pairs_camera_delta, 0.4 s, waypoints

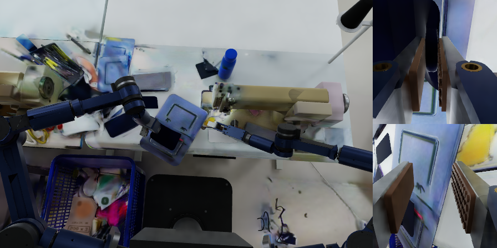R 115 7 1142, -68 -27 68, 61 31 73, 30. L -137 21 1111, 6 21 97, -88 -44 15, 8. Camera 1174, 0 -26 -97

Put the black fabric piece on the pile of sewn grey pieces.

R: position x=+0 y=+0 z=+0 rotation rx=+0.0 ry=+0.1 rz=+0.1 grip=+2 | L: position x=+19 y=-24 z=-83 rotation rx=+7.1 ry=+9.0 rz=-9.9 grip=-5
